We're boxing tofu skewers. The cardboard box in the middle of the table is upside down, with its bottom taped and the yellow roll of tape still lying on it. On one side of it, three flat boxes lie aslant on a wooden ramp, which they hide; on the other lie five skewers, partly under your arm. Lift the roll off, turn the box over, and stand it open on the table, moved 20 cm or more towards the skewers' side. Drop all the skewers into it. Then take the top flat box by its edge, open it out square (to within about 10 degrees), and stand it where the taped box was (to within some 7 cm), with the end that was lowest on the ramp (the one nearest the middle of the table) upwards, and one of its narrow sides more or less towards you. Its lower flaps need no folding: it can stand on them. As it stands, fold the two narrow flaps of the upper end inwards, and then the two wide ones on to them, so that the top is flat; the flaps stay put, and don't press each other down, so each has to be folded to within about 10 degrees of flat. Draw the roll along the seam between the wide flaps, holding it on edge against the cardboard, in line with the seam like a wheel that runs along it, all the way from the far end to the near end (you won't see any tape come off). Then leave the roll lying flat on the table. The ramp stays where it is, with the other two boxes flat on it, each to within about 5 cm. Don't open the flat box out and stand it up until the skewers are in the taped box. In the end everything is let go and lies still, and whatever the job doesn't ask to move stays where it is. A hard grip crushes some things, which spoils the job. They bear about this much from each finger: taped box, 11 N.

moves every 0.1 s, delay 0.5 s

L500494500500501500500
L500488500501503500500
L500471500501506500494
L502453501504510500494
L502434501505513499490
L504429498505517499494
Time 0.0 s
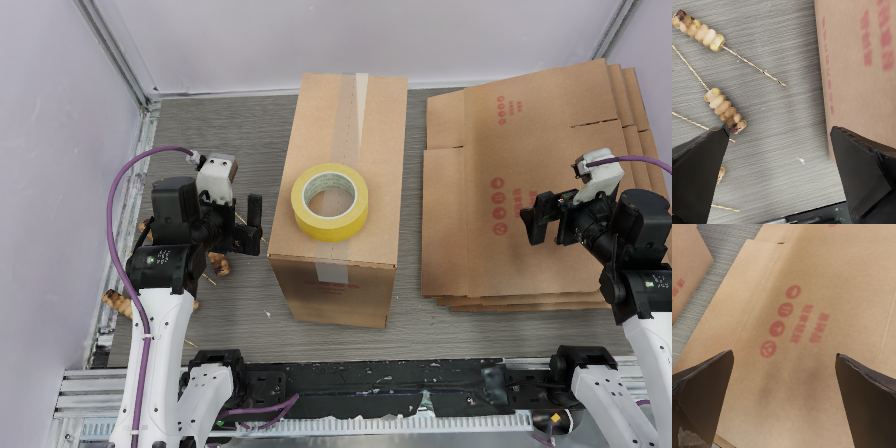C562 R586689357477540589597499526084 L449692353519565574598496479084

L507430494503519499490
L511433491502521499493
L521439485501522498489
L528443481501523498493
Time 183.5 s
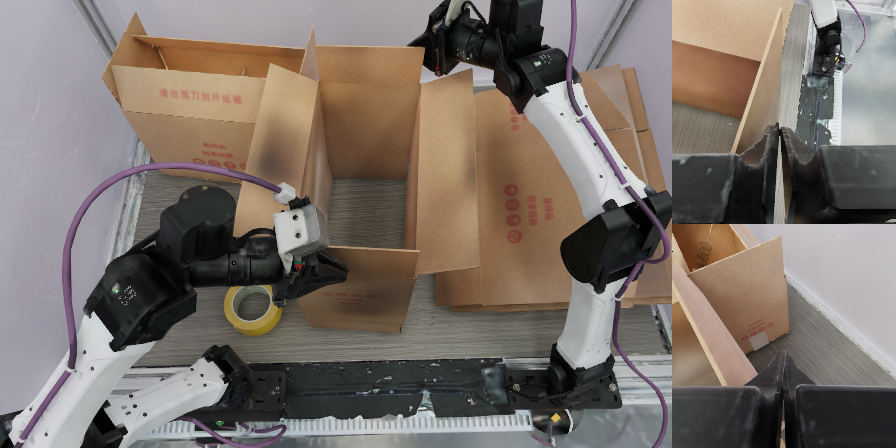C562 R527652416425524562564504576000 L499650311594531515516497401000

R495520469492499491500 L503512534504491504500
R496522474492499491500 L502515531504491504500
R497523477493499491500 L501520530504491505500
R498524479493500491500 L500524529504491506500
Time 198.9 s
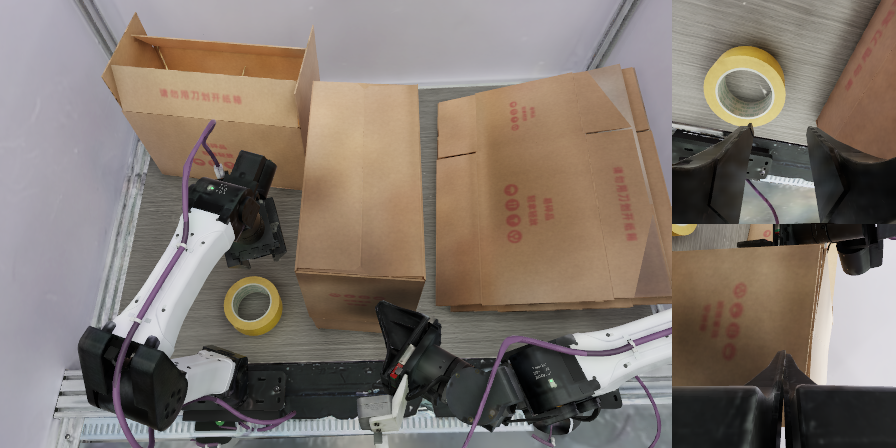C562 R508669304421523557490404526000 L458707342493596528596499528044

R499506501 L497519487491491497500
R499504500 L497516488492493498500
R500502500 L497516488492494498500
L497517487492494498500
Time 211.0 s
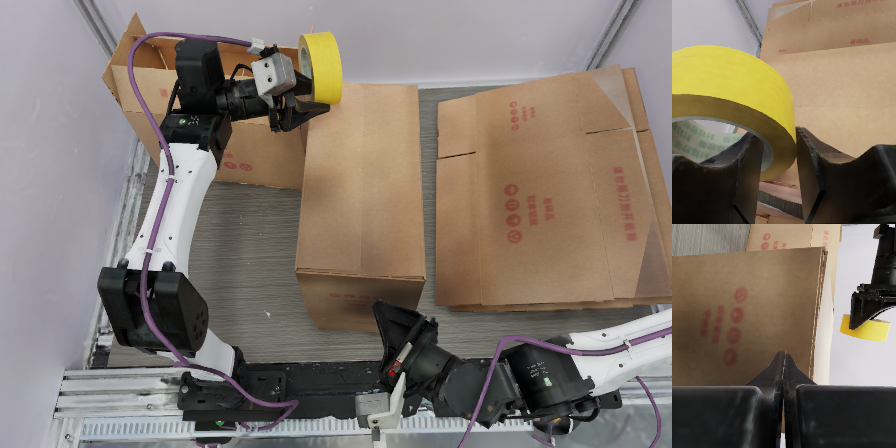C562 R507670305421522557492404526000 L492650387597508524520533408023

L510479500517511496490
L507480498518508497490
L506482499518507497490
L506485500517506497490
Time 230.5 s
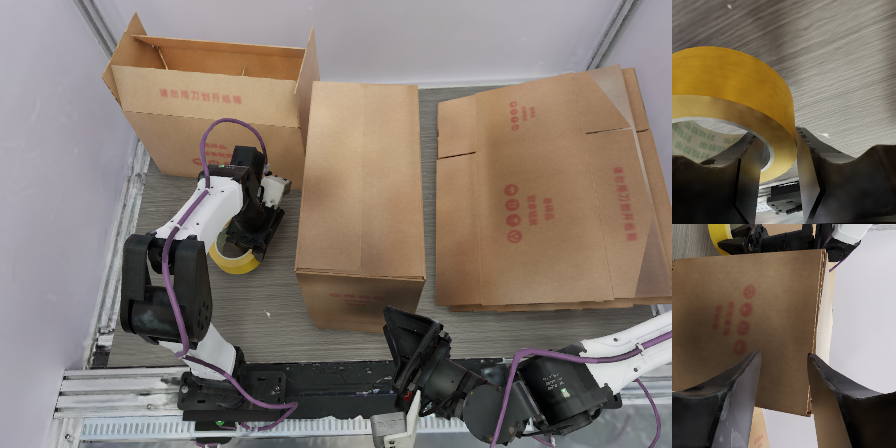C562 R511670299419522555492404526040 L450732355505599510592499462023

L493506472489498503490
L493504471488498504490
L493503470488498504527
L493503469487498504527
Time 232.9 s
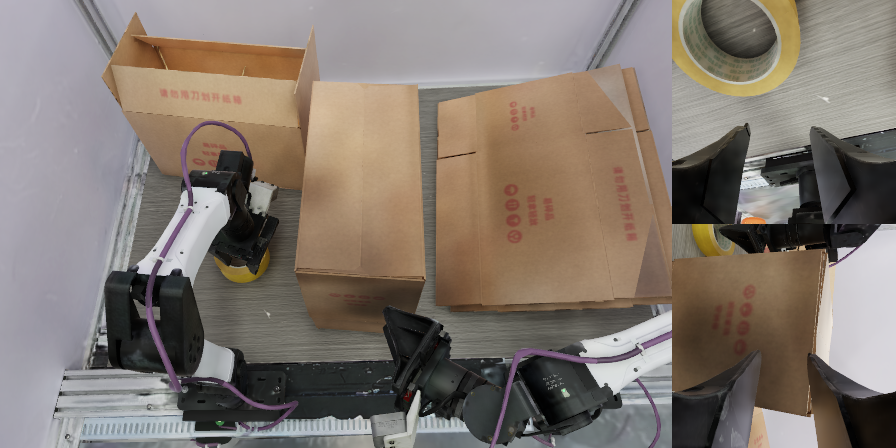C562 R511670299419522555492404526040 L446721346502599510595502467049

L499482502506499497500
L499481502507499497500
L499481503507499497500
L500482503507500497500
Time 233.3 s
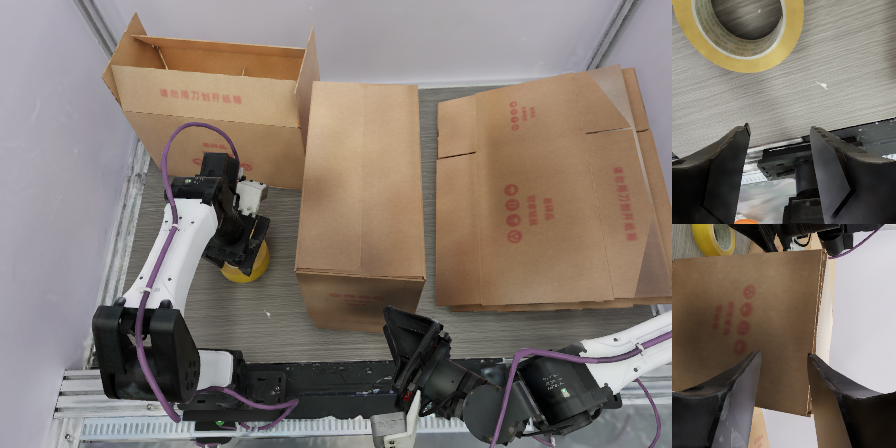C562 R511670299419522555492404526040 L445716343503599515596501471049

L500485505505500497500
L501488505504500497500
L501490506504501497500
L502490506504501497500
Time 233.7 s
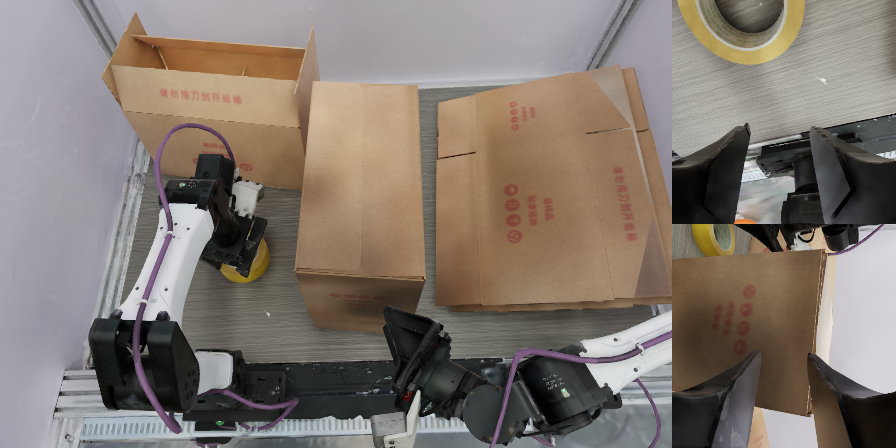C562 R511670299419522555492404526040 L444713341504599517596501472049

L501491507504501498500
L501491507504501498500
L501491506504501498500
L501494504503501499500
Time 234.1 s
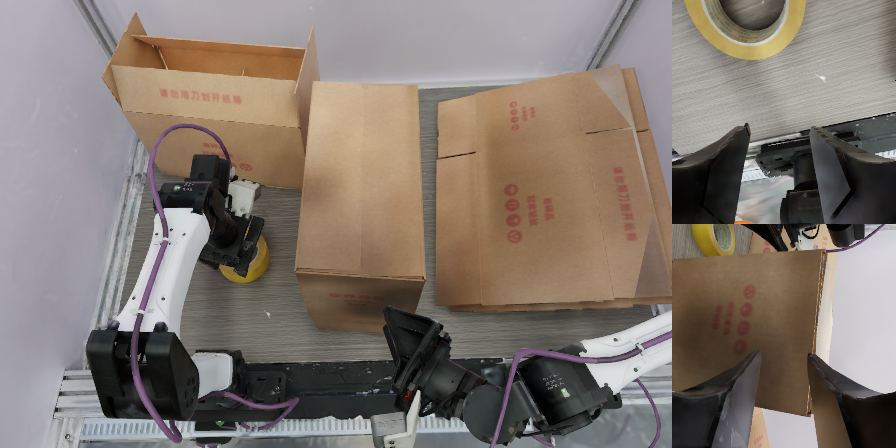C562 R511670299419522555492404526040 L444712340504598519596501473049

L501497502
hold
hold
hold
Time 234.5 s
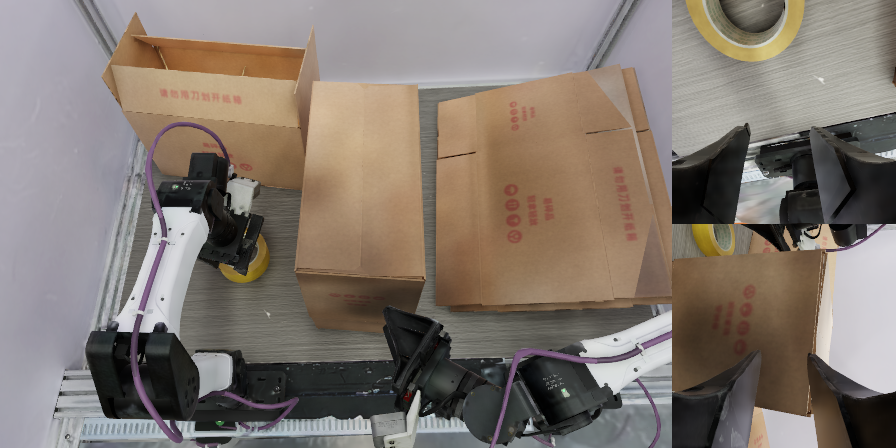C562 R511670299419522555492404526040 L444711341505598520596500473049

hold
hold
hold
hold
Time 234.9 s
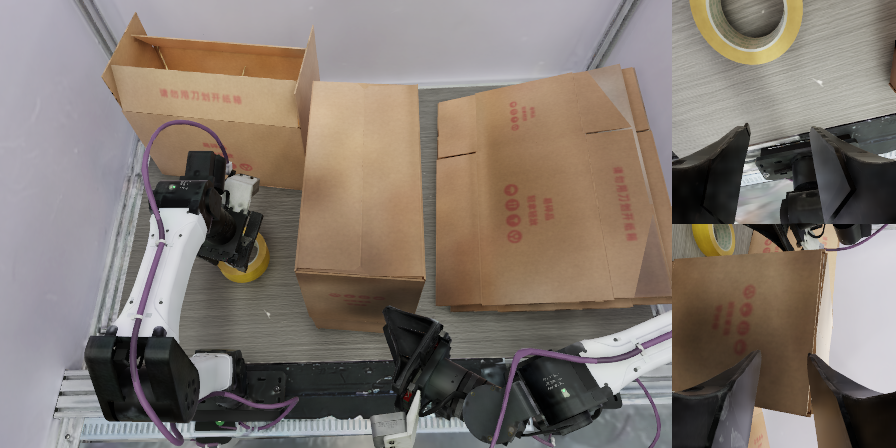C562 R511670299419522555492404526040 L444709342506597522596500473049

hold
hold
hold
hold
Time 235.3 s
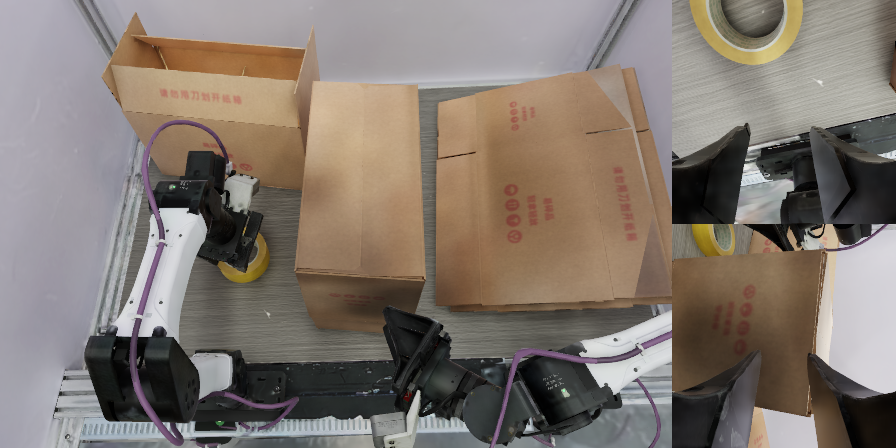C562 R511670299419522555492404526040 L444709342506597522596500473049

hold
hold
hold
hold
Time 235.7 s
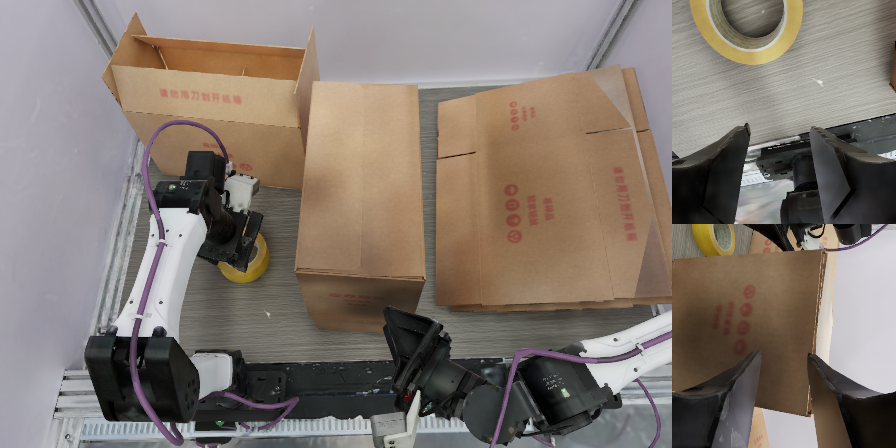C562 R511670299419522555492404526040 L444709342506597522596500473049

done
